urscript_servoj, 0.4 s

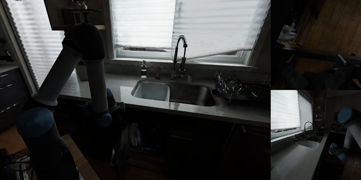R joints -187 -50 141 -195 -97 26, 428 52 -115, 22 -15 -96, -56 -83 1, 85. Camera 14 -570 549, 60 66 -46, 73 -68 -2
servoj([-3.2607, -0.8687, 2.4659, -3.4056, -1.6965, 0.4589])
rq_move(0)

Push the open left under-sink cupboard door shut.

servoj([-3.2053, -0.6730, 2.5413, -3.7070, -1.7223, 0.4878])
